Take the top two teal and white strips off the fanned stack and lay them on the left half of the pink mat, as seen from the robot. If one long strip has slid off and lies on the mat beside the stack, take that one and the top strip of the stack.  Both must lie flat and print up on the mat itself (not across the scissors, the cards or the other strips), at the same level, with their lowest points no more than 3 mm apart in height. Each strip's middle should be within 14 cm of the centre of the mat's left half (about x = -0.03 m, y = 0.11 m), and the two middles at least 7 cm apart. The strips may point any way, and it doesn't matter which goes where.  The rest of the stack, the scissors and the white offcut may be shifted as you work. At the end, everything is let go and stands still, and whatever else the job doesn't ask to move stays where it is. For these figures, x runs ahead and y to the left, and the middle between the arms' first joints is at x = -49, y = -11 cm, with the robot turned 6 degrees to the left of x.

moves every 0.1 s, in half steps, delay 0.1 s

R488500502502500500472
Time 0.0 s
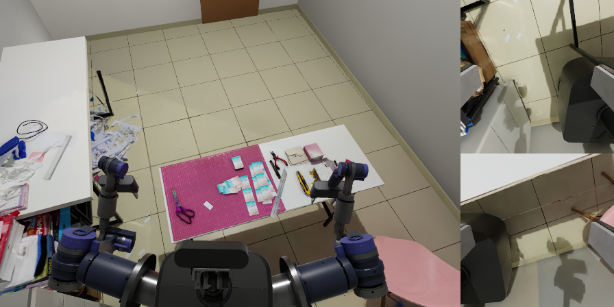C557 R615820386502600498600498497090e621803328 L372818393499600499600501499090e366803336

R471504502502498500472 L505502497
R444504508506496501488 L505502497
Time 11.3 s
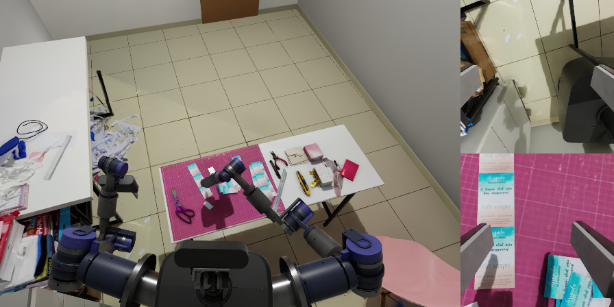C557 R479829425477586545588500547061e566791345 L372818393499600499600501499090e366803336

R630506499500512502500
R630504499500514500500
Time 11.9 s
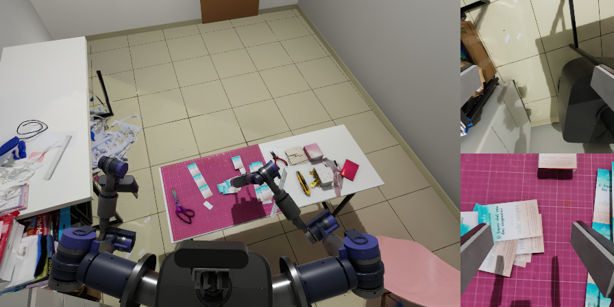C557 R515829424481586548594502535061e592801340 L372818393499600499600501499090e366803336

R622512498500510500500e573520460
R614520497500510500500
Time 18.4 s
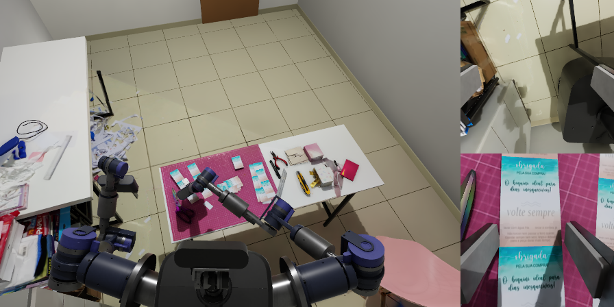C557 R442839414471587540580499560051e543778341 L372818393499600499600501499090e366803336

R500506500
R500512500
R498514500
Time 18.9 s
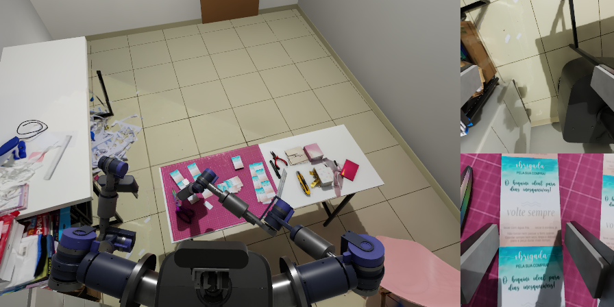C557 R442841414470586540580499560051e543779341 L372818393499600499600501499090e366803336

R500506500500500500509
hold
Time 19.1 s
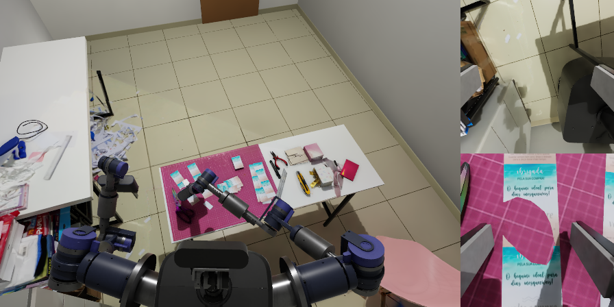C557 R442842414470587540580499560060e543779341 L372818393499600499600501499090e366803336

hold
hold
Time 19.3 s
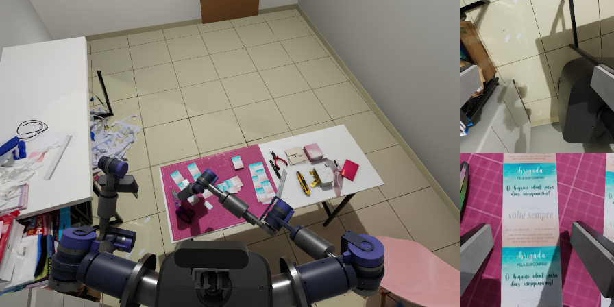C557 R442842414470587540580499560061e543779341 L372818393499600499600501499090e366803336

hold
R500486500
R500474500
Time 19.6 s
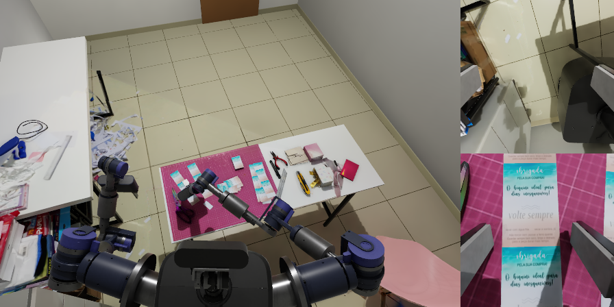C557 R442842414470587540580499560061e543779341 L372818393499600499600501499090e366803336

R510446500
R521422497
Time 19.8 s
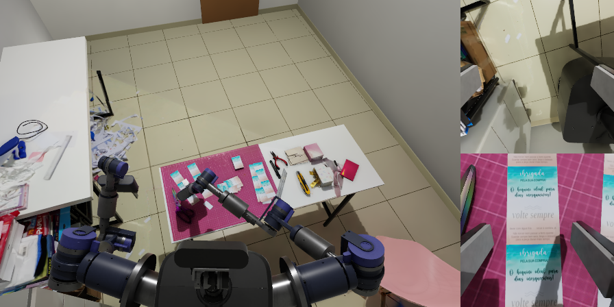C557 R442838413470587540580499560061e543779341 L372818393499600499600501499090e366803336

R554420494
R580424490
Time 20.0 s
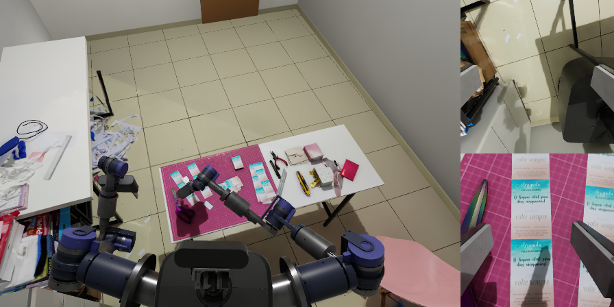C557 R445829412470586541580499560061e545780343 L372818393499600499600501499090e366803336

R586452491
R576472491e564530518
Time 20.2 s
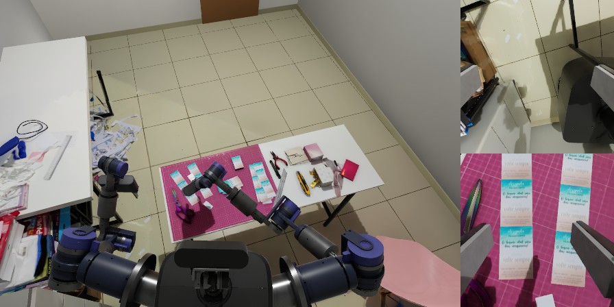C557 R454822411470586541580499560061e551783344 L372818393499600499600501499090e366803336

R556488492e550518516
R535492497
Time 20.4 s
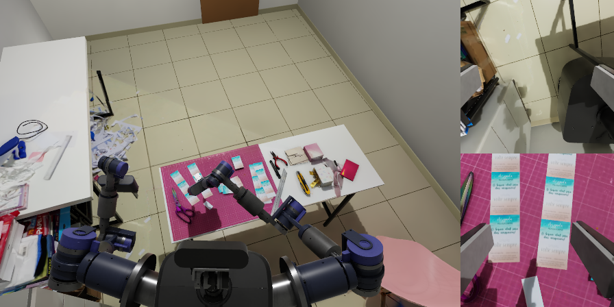C557 R459820410470586540580500560061e556786345 L372818393499600499600501499090e366803336

R516496498
R504498501
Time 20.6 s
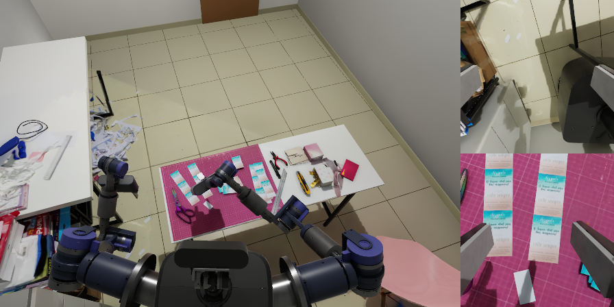C557 R463819410470586541580499560061e559787346 L372818393499600499600501499090e366803336

hold
hold
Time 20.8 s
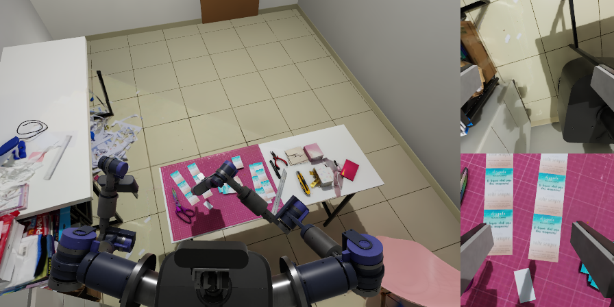C557 R464819410470586541580499560061e560787346 L372818393499600499600501499090e366803336

hold
hold
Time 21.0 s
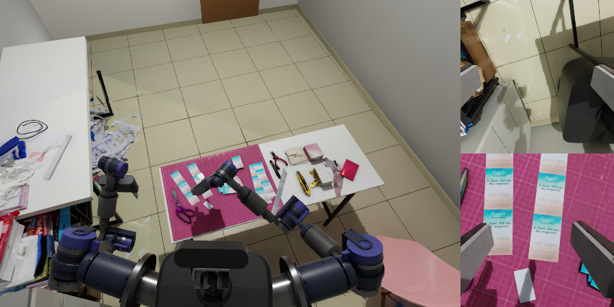C557 R464819410470586541580499560061e560787346 L372818393499600499600501499090e366803336

hold
hold
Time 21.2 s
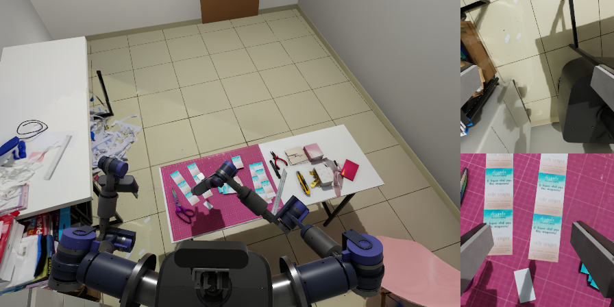C557 R464819410470586541580499560061e560787346 L372818393499600499600501499090e366803336

hold
hold
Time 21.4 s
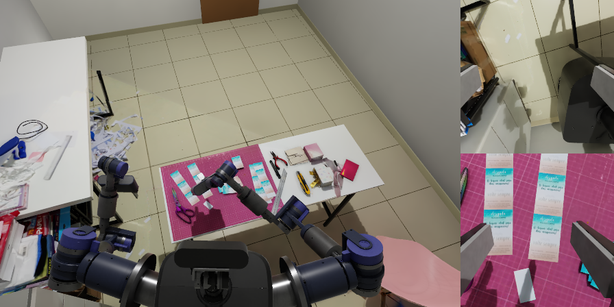C557 R464819410470586541580499560061e560787346 L372818393499600499600501499090e366803336

hold
hold
